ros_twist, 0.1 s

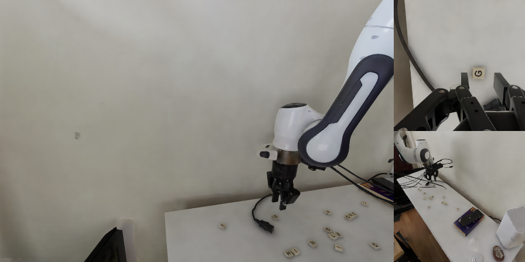R 551 79 60, 3 -2 -100, -99 12 -3, 37. Camera 129 547 494, 89 -34 -29, -36 -93 0

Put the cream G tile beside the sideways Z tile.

twist: {linear: {x: -0.002, y: 0.001, z: -0.022}, angular: {x: 0.00, y: 0.00, z: 0.00}}
gripper: {position: 0.037}
